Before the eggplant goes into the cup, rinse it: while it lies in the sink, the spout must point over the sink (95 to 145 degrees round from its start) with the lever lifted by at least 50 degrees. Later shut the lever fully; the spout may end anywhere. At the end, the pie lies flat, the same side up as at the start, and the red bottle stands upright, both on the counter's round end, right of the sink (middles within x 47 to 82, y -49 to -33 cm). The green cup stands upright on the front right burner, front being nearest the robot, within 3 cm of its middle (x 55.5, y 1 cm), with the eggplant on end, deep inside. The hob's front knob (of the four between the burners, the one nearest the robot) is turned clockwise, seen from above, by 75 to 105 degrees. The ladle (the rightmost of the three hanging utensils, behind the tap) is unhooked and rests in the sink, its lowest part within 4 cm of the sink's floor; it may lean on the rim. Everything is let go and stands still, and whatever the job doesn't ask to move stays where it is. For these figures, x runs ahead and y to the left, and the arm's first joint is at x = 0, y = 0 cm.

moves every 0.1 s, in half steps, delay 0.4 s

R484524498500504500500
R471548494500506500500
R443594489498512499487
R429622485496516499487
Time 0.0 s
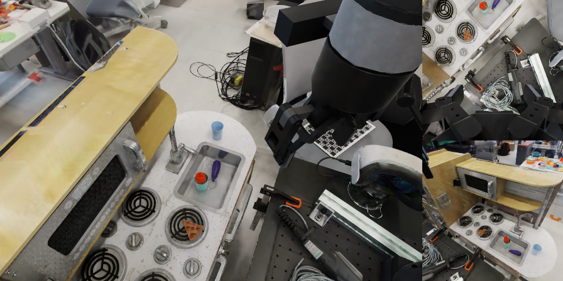C553 R533574300498600502593501538085

R413648483497520497478
R412652481497520497490
R410656480497518497481
R413658479497520497490
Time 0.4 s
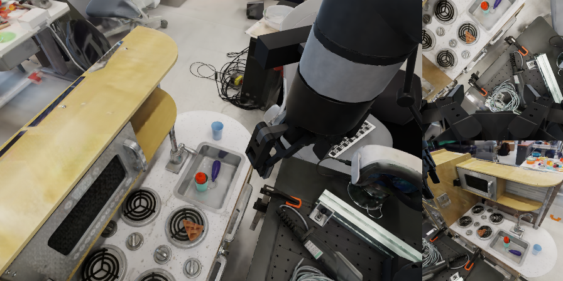C553 R527584300497600502594502533078

R420662481497518497481
R427666480497520497490
R439670481498518499484
R445672481498518499493
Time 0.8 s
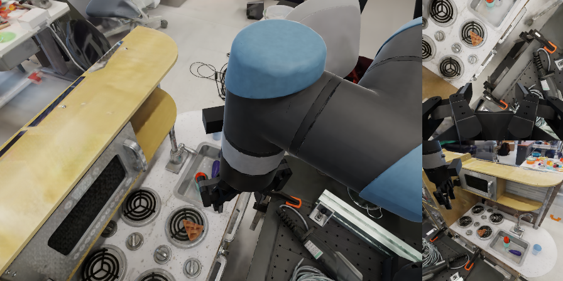C553 R510611297498600501598501522057

R457676484499516498487
R460678485499516498494
R471670486499516498487
R476660487498514499493
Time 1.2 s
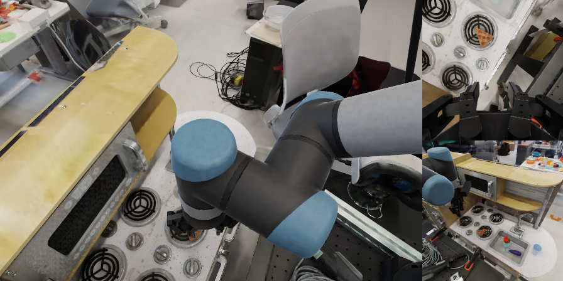C553 R496640294499600500600501510039

R486622490498510499492
R490588491500508500500
R497540495
R501518496
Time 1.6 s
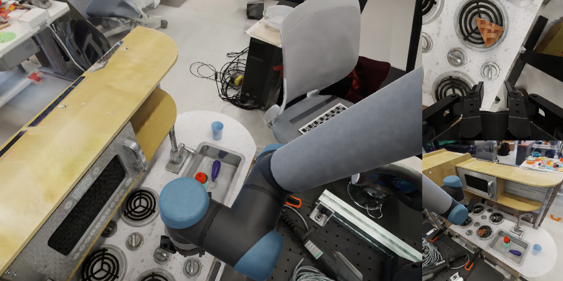C553 R489671292499600500600501500026

R502502499
R503502497
R502502499
R503502497
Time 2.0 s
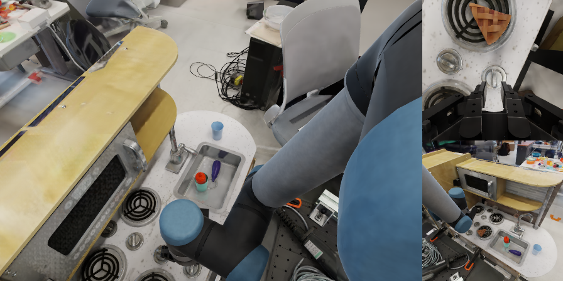C553 R487685291499600500600501495022

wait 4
R502528499501498498500
R503554497499496498500
R503564497
R501552498
R498528499501498502491
R498512501501498502491
R498498501502516501492
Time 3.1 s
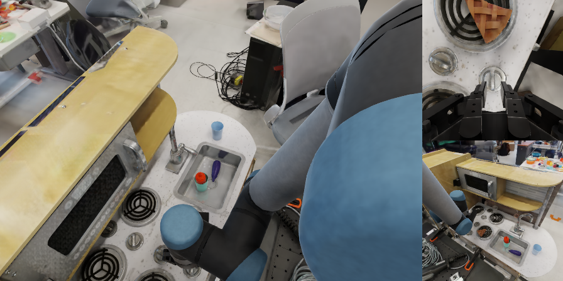C553 R487691290500600499600500496022

R499498502501534498500
R499498502501564498500
R499498502501582498500
R499498502501608496500
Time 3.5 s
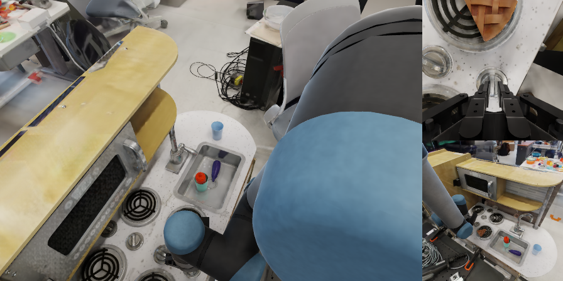C553 R487696290500600499600500497013

R499498502499620496500
R499498502501626496500
R502498501501624496500
R500498500503604495500
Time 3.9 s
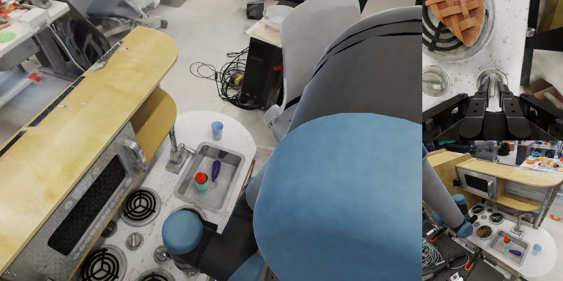C553 R487696290501600499590499457013

R499498502501588496500
R498496501502560499500
R499496502501546498500
R498496499502522499500
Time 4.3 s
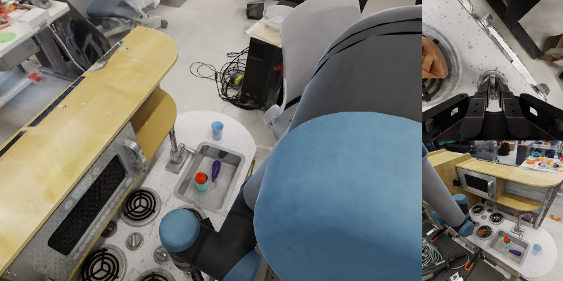C553 R487697290503600498535498406013

R498496501500508500500
R495496503
R497496503
R496496501
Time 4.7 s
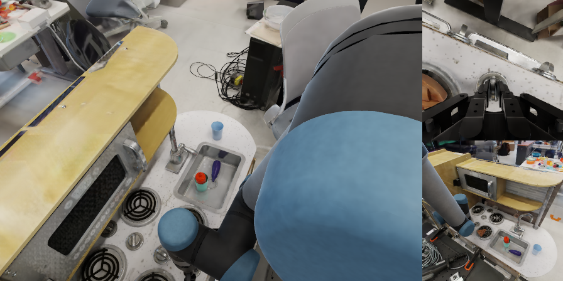C553 R487697291504600498497498400013

R498496501
R498496501
R498498501
hold
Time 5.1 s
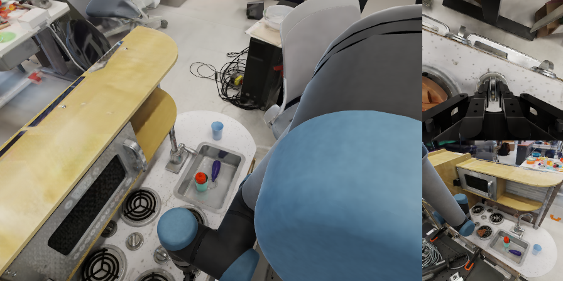C553 R487696291504600498496498400013

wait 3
R500494500500500500517
R500488500500500500517
R499456502500502500516
R499430502
R501426527502512501513
R501444552501520502513
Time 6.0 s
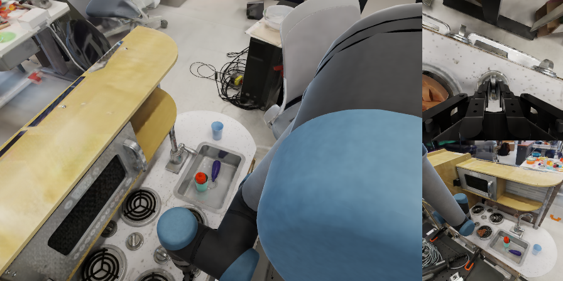C553 R487696291504600498496498400020

R502472592503536505532
R499488612503544505521
R500500599503540505528
R501502575503528503515
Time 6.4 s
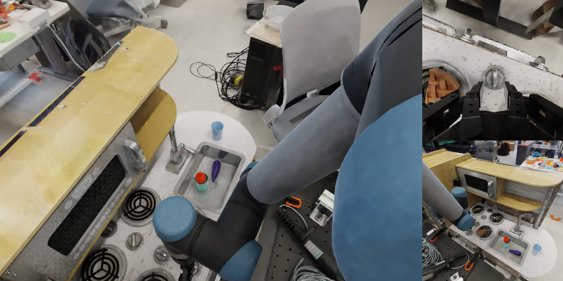C553 R487685293503600499492499400036

R503502536502514501509
R502504517500506500500
hold
R502504499
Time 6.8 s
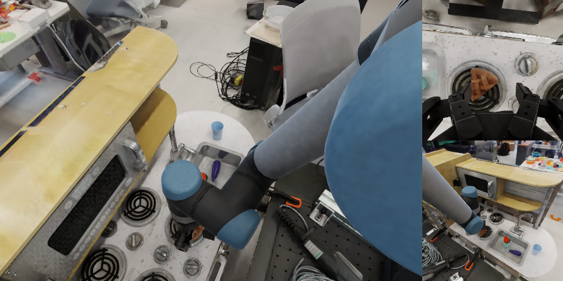C553 R486682311500600500469500405067

R502504499
R502504499
hold
hold
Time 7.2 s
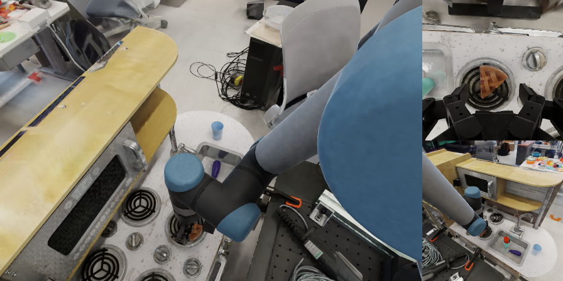C553 R486682314499600501465500406072

hold
R501524498
R501546498
R500562500
R500558500500498500500
R498542499
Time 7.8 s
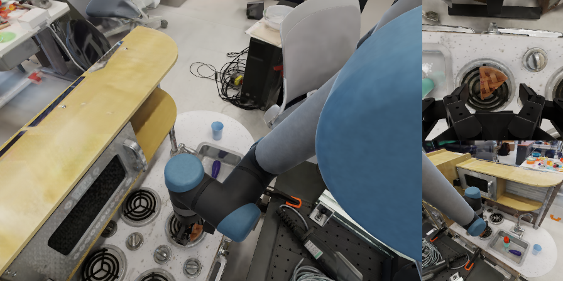C553 R487683314499600500465500406072

R498526499
R498510501
R498504501
R498498501502500501460
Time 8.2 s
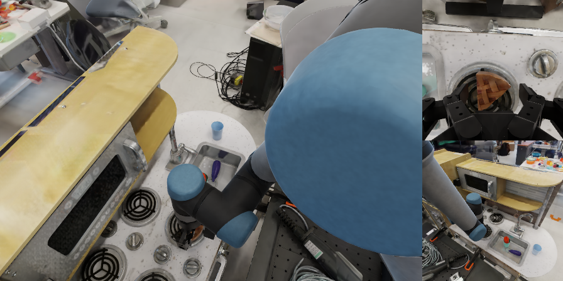C553 R487693314500600500465500406072

R498498501502500501460
R499498502500500500460
R500496500500500500460
R500494500500500500460
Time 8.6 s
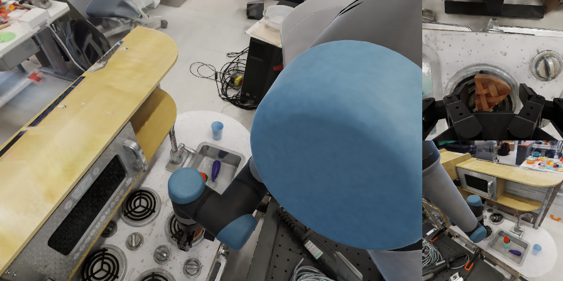C553 R487695314500600500466500406072

R500494500500500500460
R501464502500500500460
R503436505
R505422514
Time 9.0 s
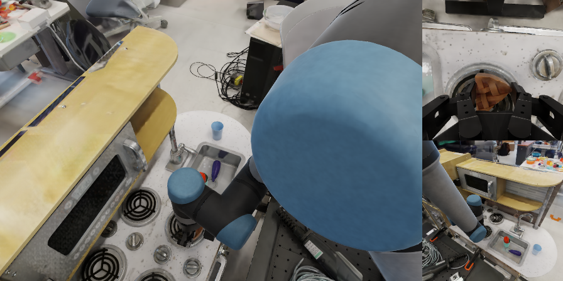C553 R487695314500600500466500406048

R507432519
R506458516
R504478507
R502496501
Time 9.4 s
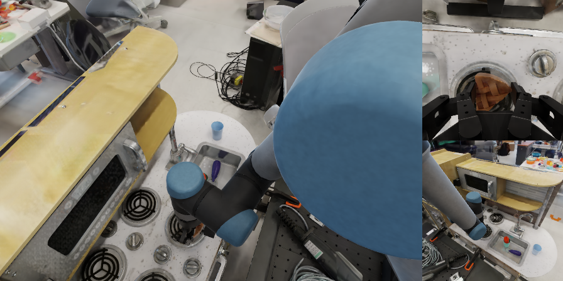C553 R487690314500600500466500406048

hold
hold
hold
hold
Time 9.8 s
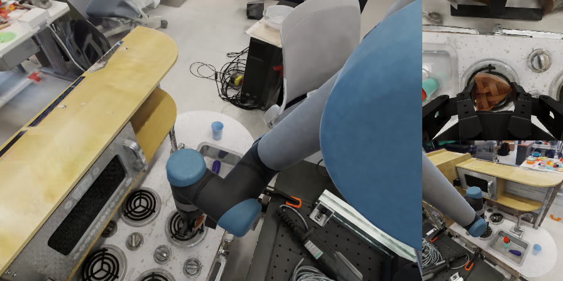C553 R488682316500600500466500406048

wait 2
R510498523
R521500547
R538500589
R549500612500502500490
R559500636
R562502641500504500490
R563504643
R563504643
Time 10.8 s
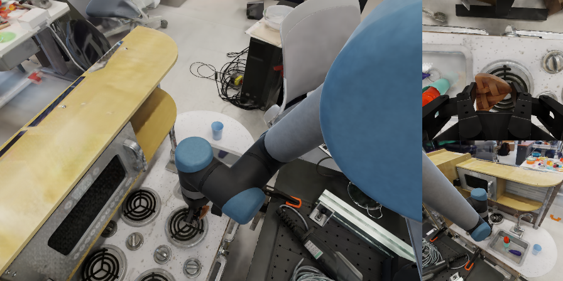C553 R492681327500600501466500406048

R564506641498502499490
R566508640
R571514637498504499490
R576520634
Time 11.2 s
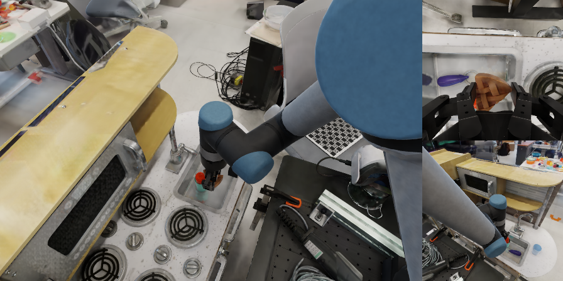C553 R503681352499600501464501407048

R579528629
R580532625
R565548598500502500490
R549562571
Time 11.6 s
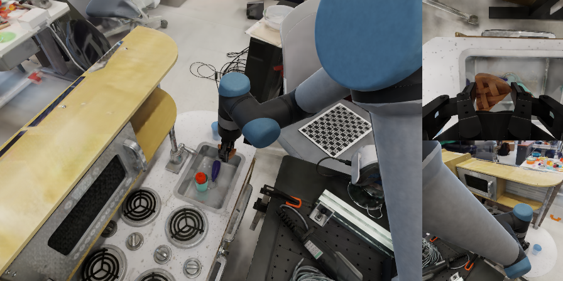C553 R514681375499600501463500407048

R526570534
R512562516
R502546501
R500532500
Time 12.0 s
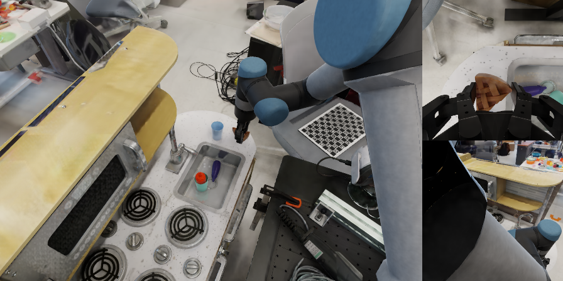C553 R529687399499600501462501408048

R500518500
R500510500
R500506500500500500518
R500504500500500500518
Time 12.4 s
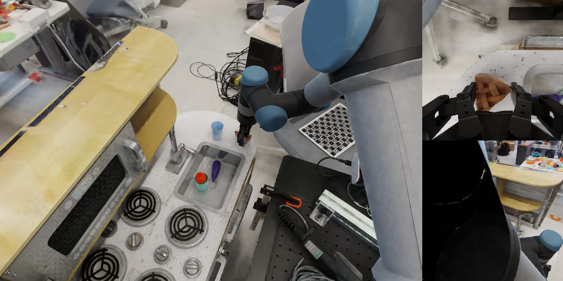C553 R531697402499600501461501408048

R500504500500500500518
R501504498498500499512
R501504498
hold
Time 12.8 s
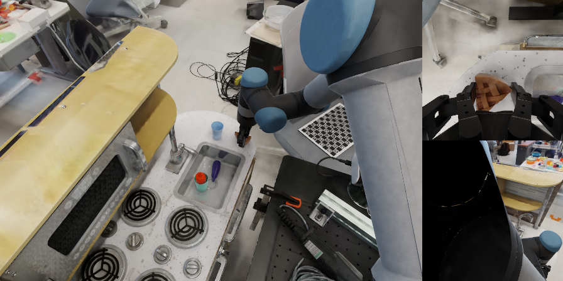C553 R531698402499600501461501408051

hold
hold
hold
R500476500
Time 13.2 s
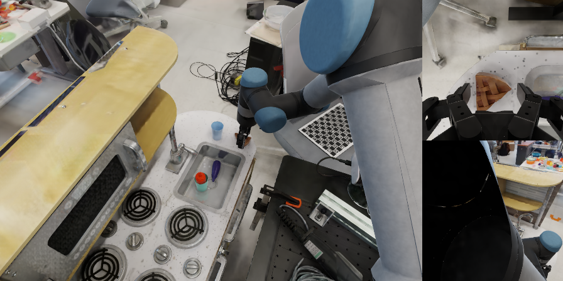C553 R531698402499600500461500408066

R500452500
R488424491
R479416480
R449434451501502502500
R426462430503502503500
R404486410503504505492
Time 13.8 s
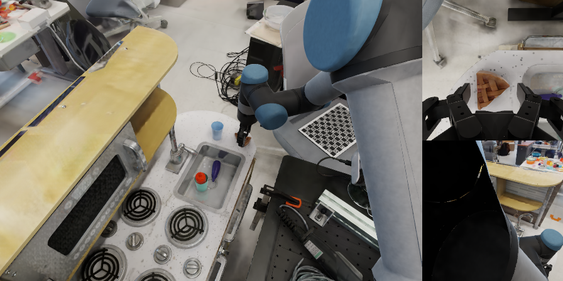C553 R531693401499600500461500408066

R399490405503504505492
R396494402503504505492
R394494401503504505500
R401494407503504505500
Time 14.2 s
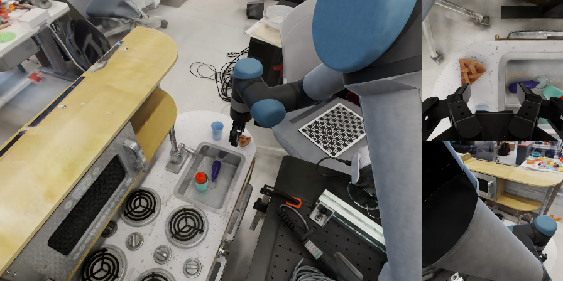C553 R522684392498600501460500408066

R406492411503504505500
R427494431
R445494450
R473494476
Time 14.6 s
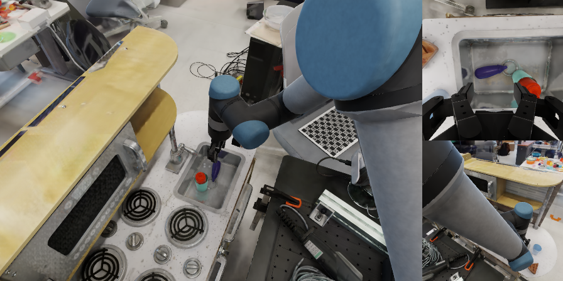C553 R503684375496600502458500409058

R486494490
R498496499
R498496499
R498496499
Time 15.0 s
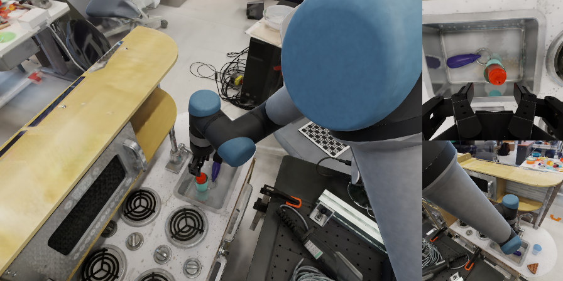C553 R491684363494600503457500410058

R498496499
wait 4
R500528500501500502500
R498558499
R498582499
R500584500
R500564500
R501544498
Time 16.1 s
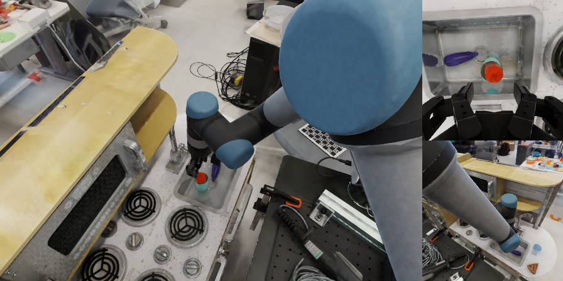C553 R490685363493600504457501410058

R500520500
R502512501
R500504500498500499460
R502504501498500499460
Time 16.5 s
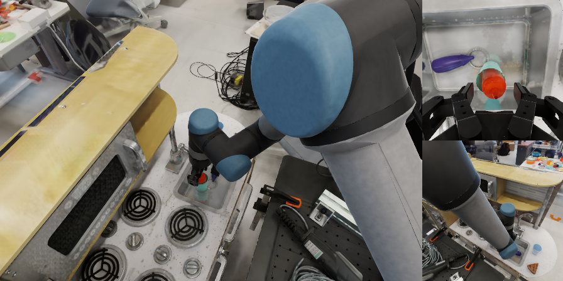C553 R490698362493600504457501410058

R500502500500500500460
R501500502500500500460
R500500500500500500466
R501500498498500499466
